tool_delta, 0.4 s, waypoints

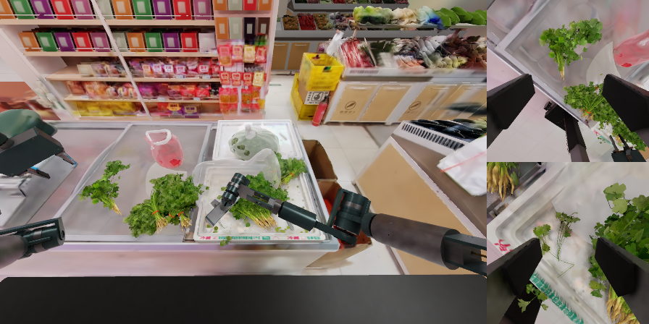R -105 727 330, -22 94 25, 65 -5 76, 59. L -689 479 392, -3 97 23, 70 -15 70, 76. Base. Camera 824, 0 75 66, 100 0 0

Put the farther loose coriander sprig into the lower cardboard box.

R501497507500500500499 L500500500499501500501 B500500499
